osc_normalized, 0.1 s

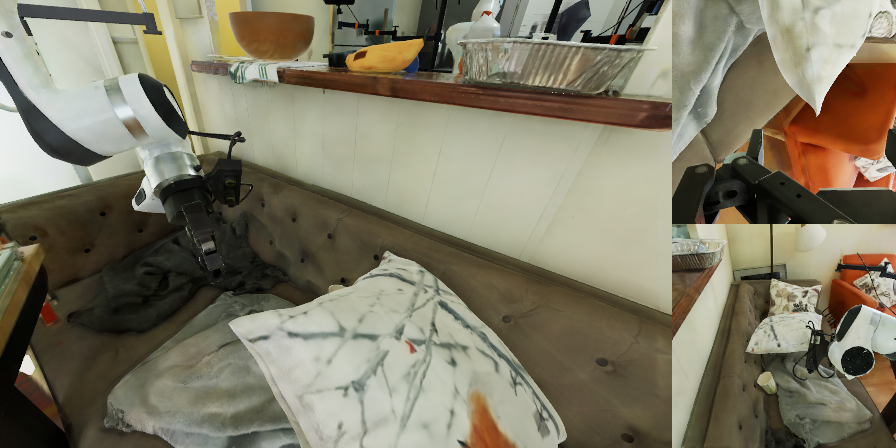R 390 -77 337, 6 -81 -58, 2 -58 81, 87. Camera 378 -449 660, 45 70 -55, 85 -52 3

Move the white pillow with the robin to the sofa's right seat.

[0.000, 0.000, 0.000, 0.000, 0.000, 0.000, -1.00]
